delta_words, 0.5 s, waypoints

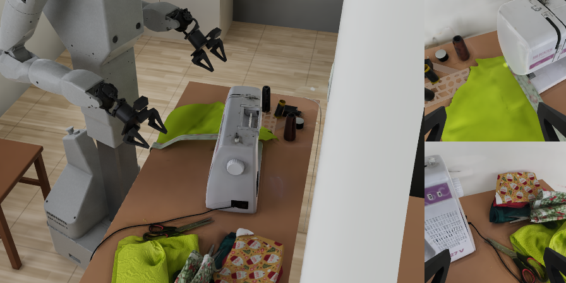R -180 1039 1301, 77 40 -49, -54 1 -84, 89. L 20 1028 1736, 64 63 -44, -56 -1 -83, 89. Base. Camera 1347, 0 63 78, 100 0 0

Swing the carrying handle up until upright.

B522509500
